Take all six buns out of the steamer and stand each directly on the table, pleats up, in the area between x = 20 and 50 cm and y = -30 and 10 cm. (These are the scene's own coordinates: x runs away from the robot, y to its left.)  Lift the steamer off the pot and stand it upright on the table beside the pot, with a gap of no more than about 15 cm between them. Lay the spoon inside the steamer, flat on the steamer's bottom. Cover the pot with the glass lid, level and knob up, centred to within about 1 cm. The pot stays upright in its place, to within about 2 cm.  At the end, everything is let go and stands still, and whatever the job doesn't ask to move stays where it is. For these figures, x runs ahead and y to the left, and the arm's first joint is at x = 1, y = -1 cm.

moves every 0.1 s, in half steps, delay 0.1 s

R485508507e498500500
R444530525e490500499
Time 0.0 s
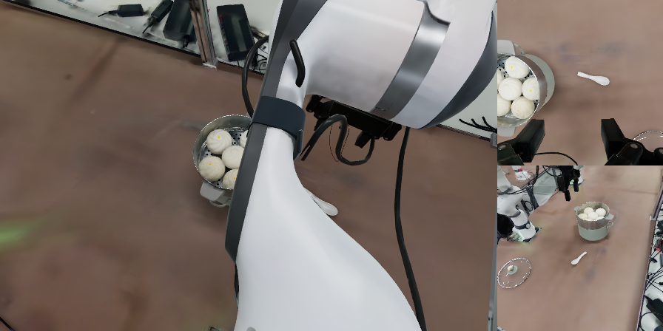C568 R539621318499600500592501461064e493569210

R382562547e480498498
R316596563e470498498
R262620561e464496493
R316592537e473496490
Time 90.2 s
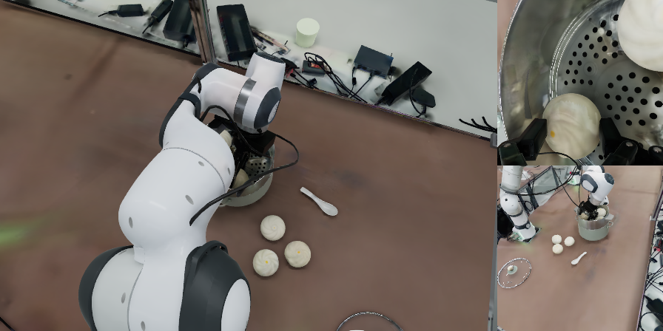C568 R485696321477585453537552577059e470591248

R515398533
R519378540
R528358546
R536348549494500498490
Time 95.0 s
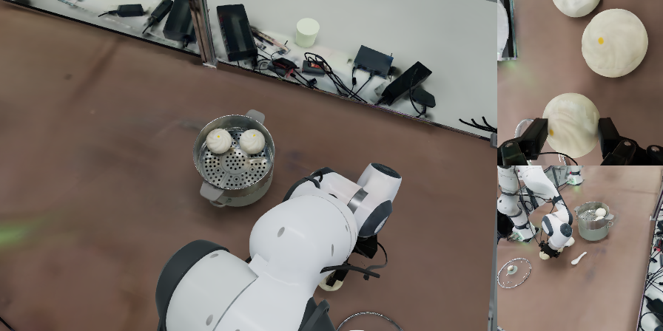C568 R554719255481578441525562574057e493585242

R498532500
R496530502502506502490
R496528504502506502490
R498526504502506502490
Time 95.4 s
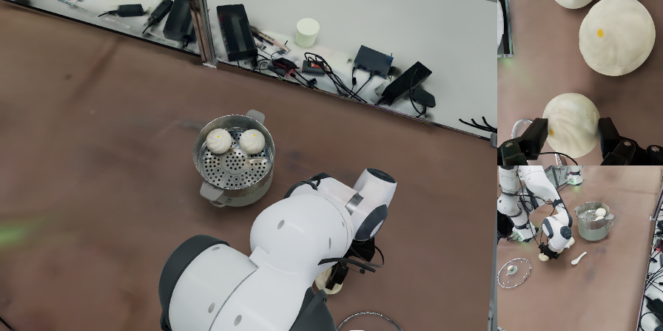C568 R554723253482578440525563574057e494586244

R498526504504508502490
R500522506504508502490
R500520506504508502490
R499518508502508502490
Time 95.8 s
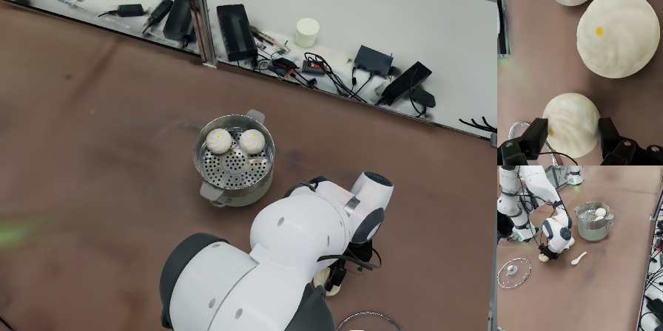C568 R554725251482578440525563574057e494587245

R499514510502508502514
R501512512502508502508
R503510512504508502508
R503510512504508502506
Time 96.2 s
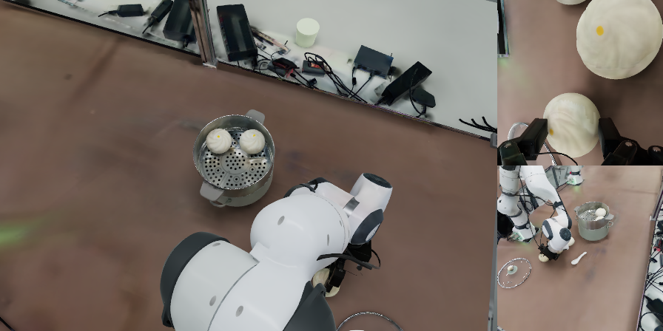C568 R553726251482578440525563574061e494587246

R503508514504506502500
R503506512
R505504510
R505502508
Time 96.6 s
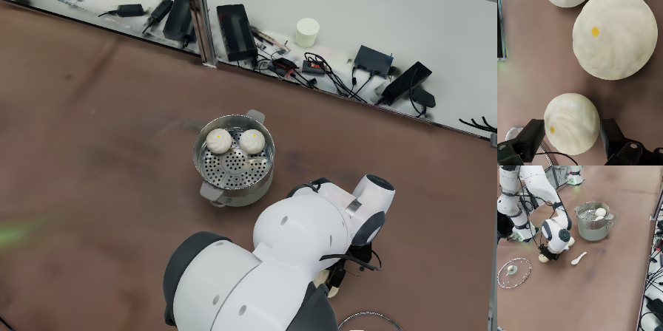C568 R553727252479579442526562574064e494588246

R503500506
hold
hold
R498496500
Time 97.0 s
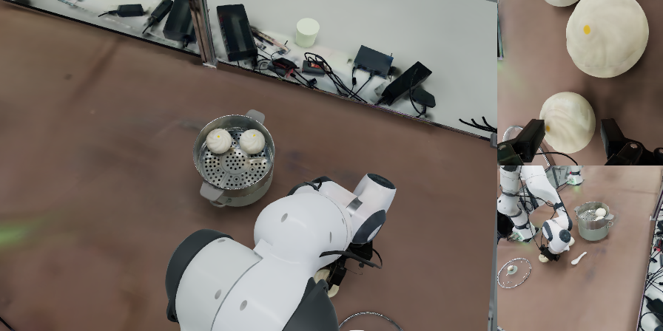C568 R554728253480579442526561574064e495589247

R496496498
R496496498
R496496498
R498496498
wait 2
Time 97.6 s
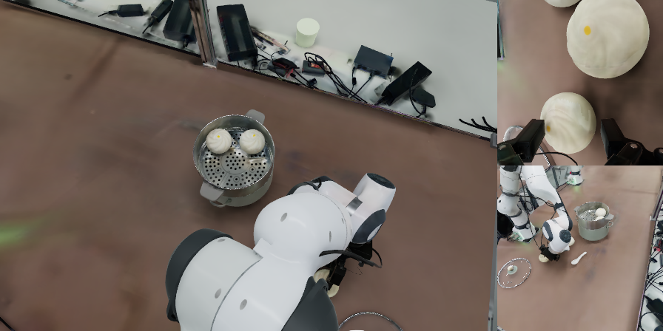C568 R554728253479579442526562574064e495589247

R505470512
R510442527
R496410550507504493500
R481384565515504485500
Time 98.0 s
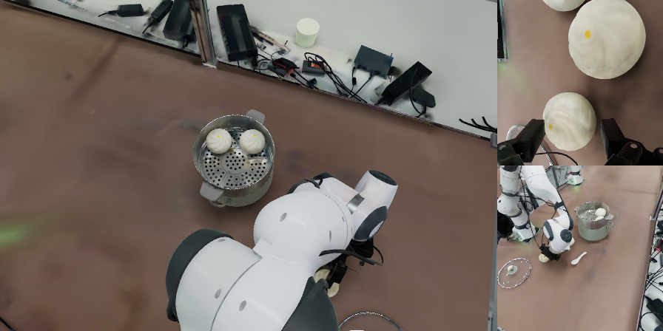C568 R554725255478578442526562574064e494588246

R450374574526508476500
R426372576535510469500
R406380571541512467500
R394394566547514468500
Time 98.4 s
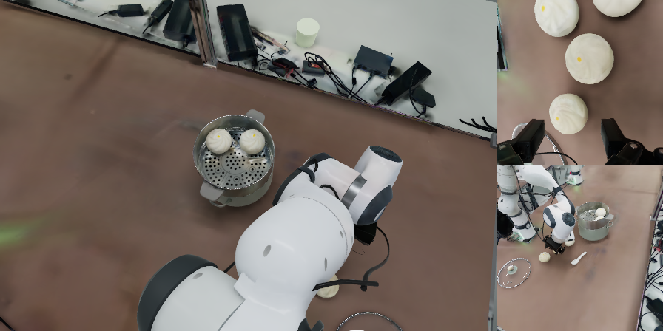C568 R552708268486586450536551578064e491579234

R390408565551514470500
R390414569554514472500
R392416573556512475500
R393414580556512473500
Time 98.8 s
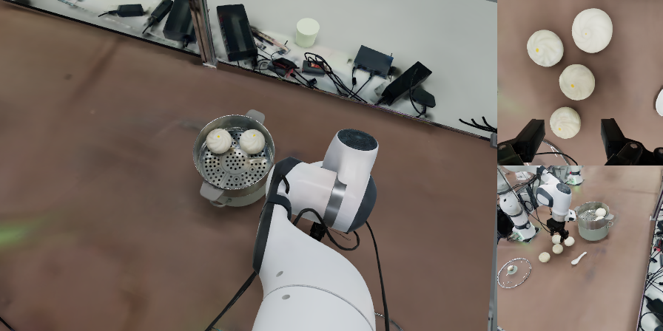C568 R539693280499595469549528583064e495569206

R395414582556512473500
R399414584556514473500
R405414583556514473500
R413414579556514473500
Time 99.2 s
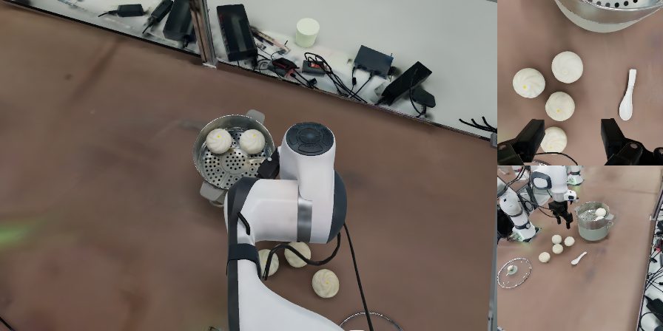C568 R525679294511599493557500582064e501568187

R417414578556514473500
R417412578556512475500
R422414572554512476500
R426416568552510478500
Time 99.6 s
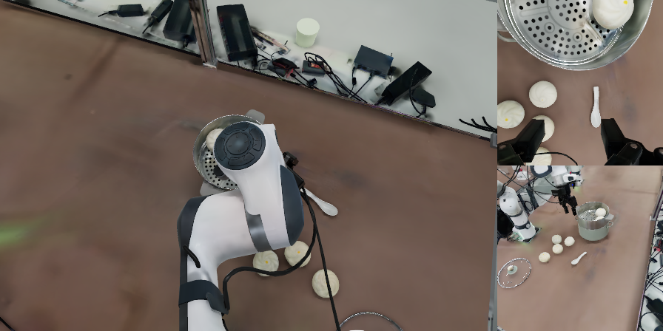C568 R512666307524596516562472574064e500569179

R452442544539506485500
R474468522525502490500
R494486505514500495500
R502494498512500497500
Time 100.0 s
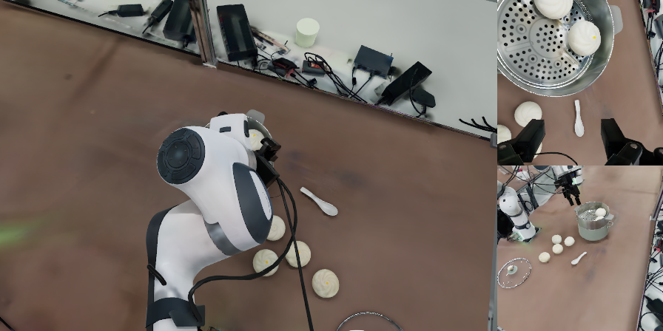C568 R505657314531591529562458566064e497568178

R500494498512498497500
R496494500510498497500
R492498495508498499500
R493498493
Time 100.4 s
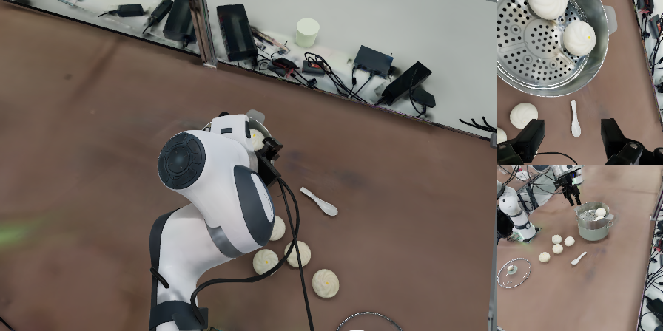C568 R506657315532589531562455564064e498569177

R497498494
hold
hold
hold
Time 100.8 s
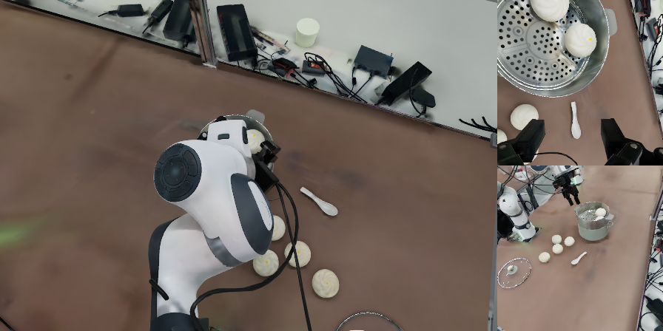C568 R505656313532589533562454564064e498569174

R502502504
R500502504
R500502504
R500502504
R500502504
R500502504
R500502504
R500502504
R500502504
R500502504
R500502504
R500502504
R500500504
R500498504
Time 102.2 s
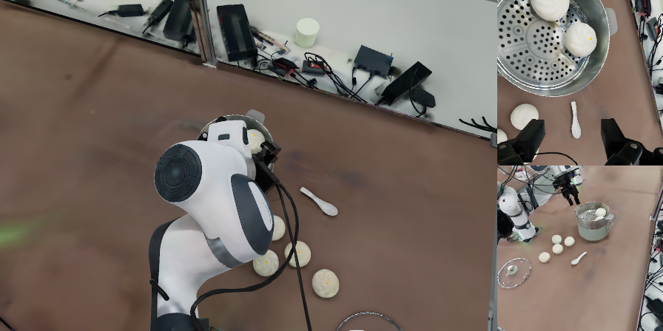C568 R505657313532589533562454564064e498569174

R500498504
R500496504
R500498504
hold
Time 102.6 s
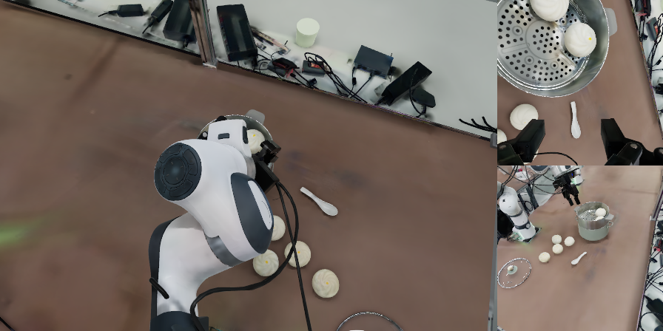C568 R505657314532589533561454564064e498569175

hold
hold
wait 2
R492520521502500498500
R486538543
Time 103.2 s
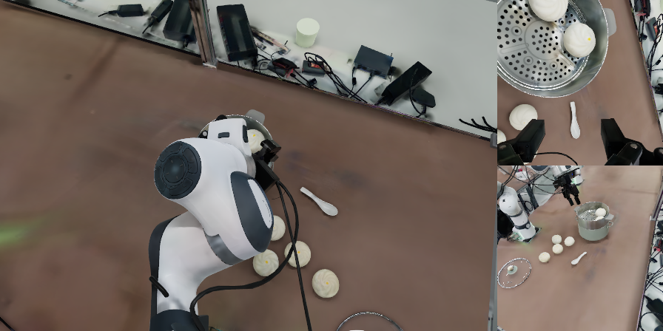C568 R505657314532589533561453564064e498569176

R483552557
R484562567500500494500
R486564577503502492500
R486560577503502492500
